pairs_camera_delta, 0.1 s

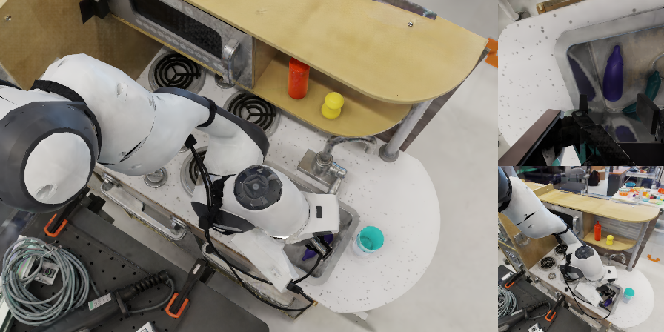R 128 152 1046, 32 37 87, -65 -58 49, 52. Camera 1078, 0 -35 -94

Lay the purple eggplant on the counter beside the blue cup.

position x=-1 y=+4 z=+20 rotation rx=-0.5 ry=+3.4 rz=+0.4 grip=-6
